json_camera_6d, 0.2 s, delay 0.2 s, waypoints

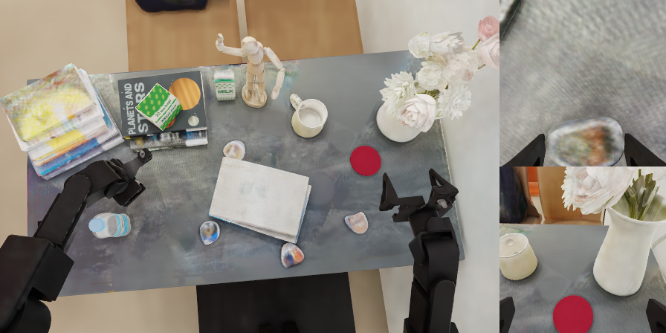R 347 22 794, -9 -86 51, 100 -9 1, 99. L -314 48 961, 3 13 99, 69 71 -11, 58. Camera 1002, 0 -16 -99
{"right": {"position": [0.347, 0.022, 0.794], "rotation": [-0.036, -0.506, -0.862, 0.996, -0.093, 0.013], "gripper": 0.099}, "left": {"position": [-0.314, 0.048, 0.961], "rotation": [0.718, -0.693, 0.064, 0.695, 0.710, -0.115], "gripper": 0.058}}

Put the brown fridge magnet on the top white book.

{"right": {"position": [0.347, 0.022, 0.793], "rotation": [-0.038, -0.508, -0.860, 0.995, -0.094, 0.012], "gripper": 0.099}, "left": {"position": [-0.315, 0.047, 0.957], "rotation": [0.713, -0.699, 0.059, 0.700, 0.705, -0.115], "gripper": 0.029}}
